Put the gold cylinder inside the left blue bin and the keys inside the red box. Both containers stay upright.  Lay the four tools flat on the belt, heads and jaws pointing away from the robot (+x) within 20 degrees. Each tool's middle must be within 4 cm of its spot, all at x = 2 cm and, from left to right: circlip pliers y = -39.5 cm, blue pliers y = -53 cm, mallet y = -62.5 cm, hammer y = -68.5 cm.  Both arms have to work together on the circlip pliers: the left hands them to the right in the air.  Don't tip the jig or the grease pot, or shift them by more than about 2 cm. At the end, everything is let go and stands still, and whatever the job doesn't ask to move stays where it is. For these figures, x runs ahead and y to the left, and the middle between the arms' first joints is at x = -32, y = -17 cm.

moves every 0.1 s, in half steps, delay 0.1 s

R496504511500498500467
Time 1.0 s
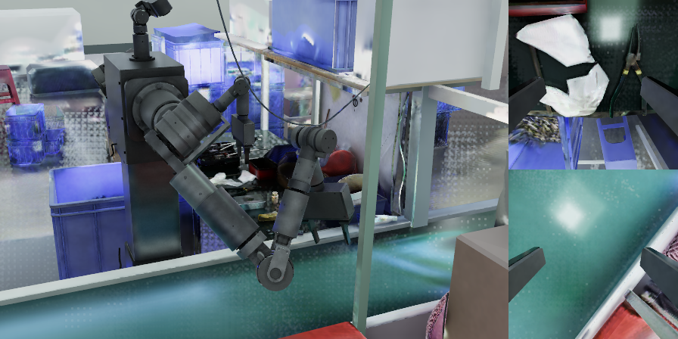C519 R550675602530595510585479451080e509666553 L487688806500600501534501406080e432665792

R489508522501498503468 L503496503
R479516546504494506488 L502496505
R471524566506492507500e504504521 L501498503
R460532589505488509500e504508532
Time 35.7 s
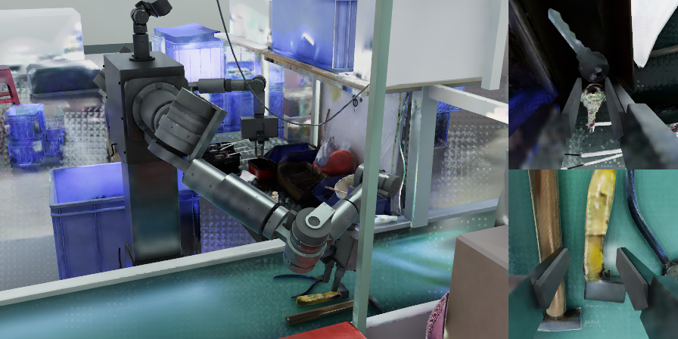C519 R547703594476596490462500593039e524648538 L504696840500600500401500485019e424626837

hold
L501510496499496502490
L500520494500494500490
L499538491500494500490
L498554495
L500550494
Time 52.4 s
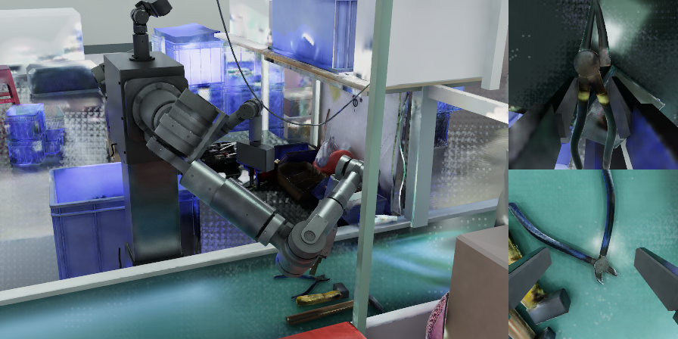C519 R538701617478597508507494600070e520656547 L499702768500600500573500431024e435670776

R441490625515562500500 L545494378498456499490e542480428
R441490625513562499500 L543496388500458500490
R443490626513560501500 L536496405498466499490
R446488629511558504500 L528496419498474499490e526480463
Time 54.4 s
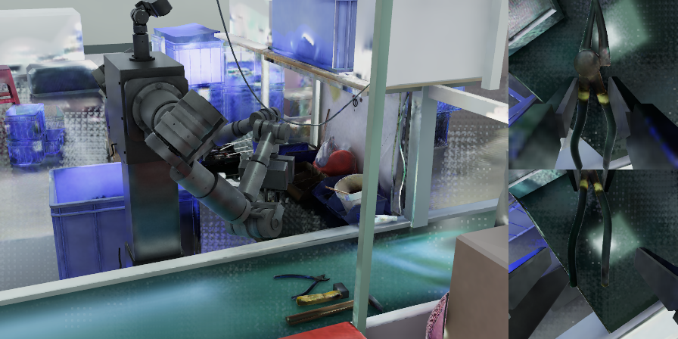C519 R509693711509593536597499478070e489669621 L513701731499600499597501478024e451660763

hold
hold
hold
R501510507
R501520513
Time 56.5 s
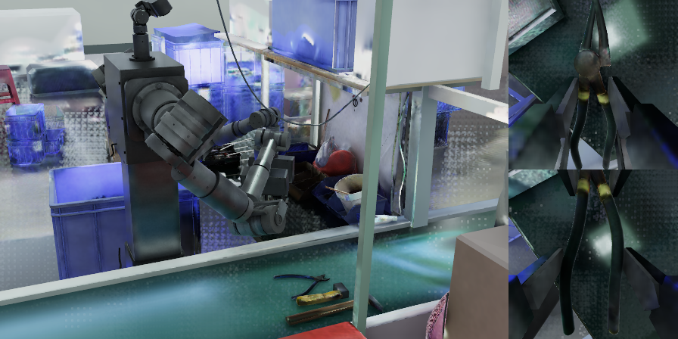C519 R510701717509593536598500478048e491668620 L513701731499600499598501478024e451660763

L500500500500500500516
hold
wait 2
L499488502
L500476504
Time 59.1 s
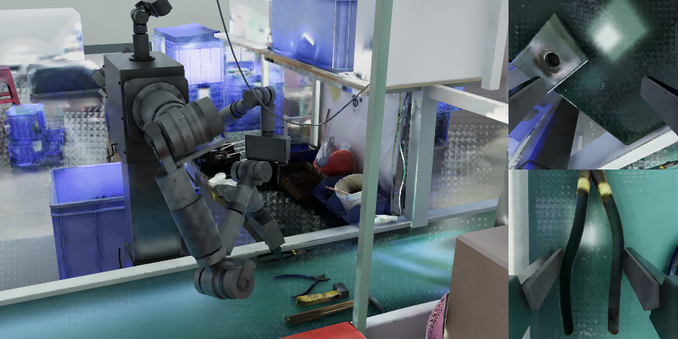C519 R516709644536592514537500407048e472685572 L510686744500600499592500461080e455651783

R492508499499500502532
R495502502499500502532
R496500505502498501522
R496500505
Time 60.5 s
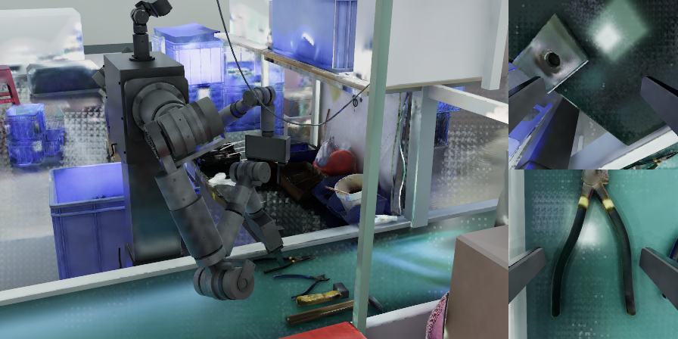C519 R515708643534593513538499407079e474684572 L510686744500600500592500461080e455651783

R541442521498500510500
R547450523497502512500
R536464519497502507500
R523476513498500506500
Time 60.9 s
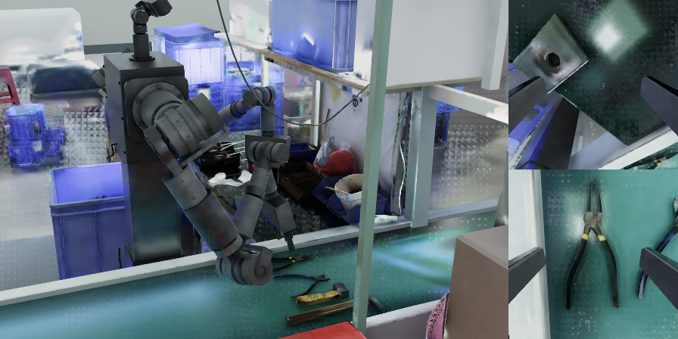C519 R523697646528596510537499407079e485681585 L510686744500600500592500461080e455651783

R510488506
R505496504
hold
hold
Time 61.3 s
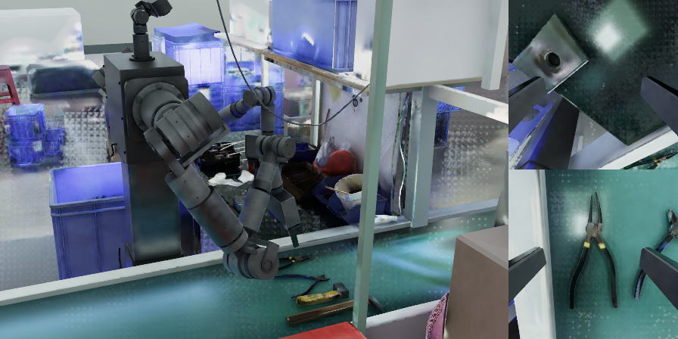C519 R524695647525596509537499407079e489680589 L510686744500600500592500461080e455651783

hold
hold
hold
hold
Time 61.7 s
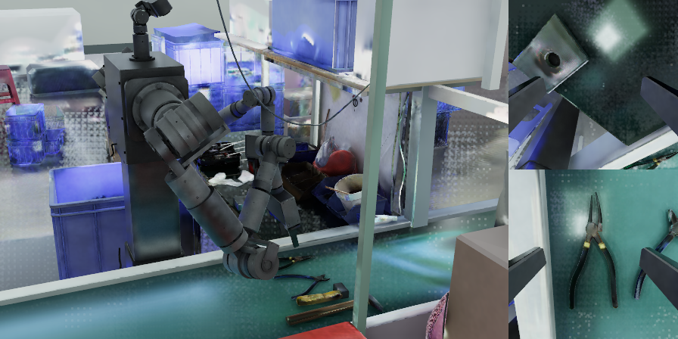C519 R524695647525596509537499407079e489680589 L510686744500600500592500461080e455651783

hold
hold
hold
hold
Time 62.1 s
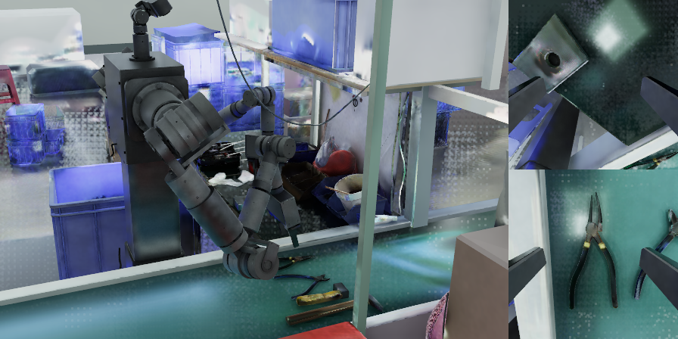C519 R524695647525596509537499407079e489680589 L510686744500600500592500461080e455651783

hold
hold
hold
hold
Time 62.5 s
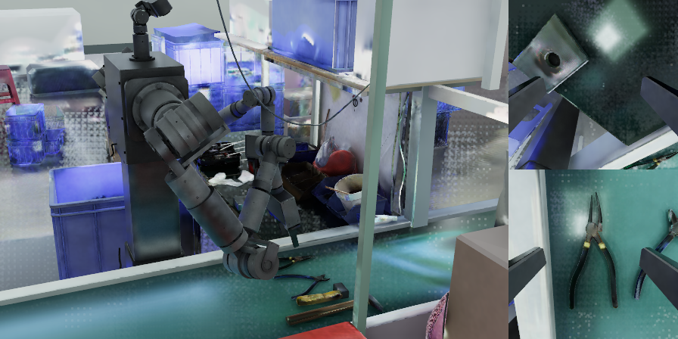C519 R524695647525596509537499407079e489680589 L510686744500600500592500461080e455651783

done
